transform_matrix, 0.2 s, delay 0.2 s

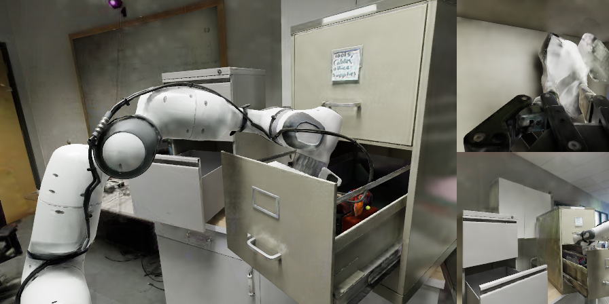R 440 -307 207, -32 27 -91, 28 94 18, 30. Camera -171 -562 602, 80 54 -24, 55 -83 -6
matrix: -0.906 0.280 -0.317 0.440 0.196 0.942 0.273 -0.307 0.375 0.185 -0.908 0.207; gripper: 0.030

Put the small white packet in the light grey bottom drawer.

matrix: -0.904 0.286 -0.318 0.437 0.202 0.941 0.273 -0.309 0.377 0.183 -0.908 0.213; gripper: 0.000
